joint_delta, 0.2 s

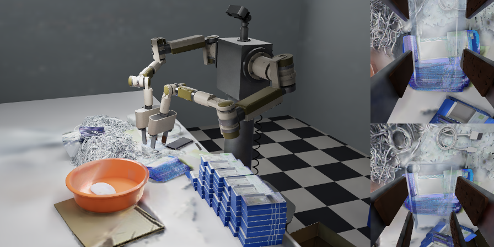R joints -8 96 -52 83 85 123, 500 -6 141, 0 1 -100, -91 -42 0, 63. L joints 13 73 -94 -74 72 -13, 473 51 137, 11 -23 -97, -91 -42 0, 62. Camera 948 1738 883, -32 -88 -34, -94 34 0

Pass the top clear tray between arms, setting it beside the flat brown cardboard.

R500500500500500500515 L500500500500500500498
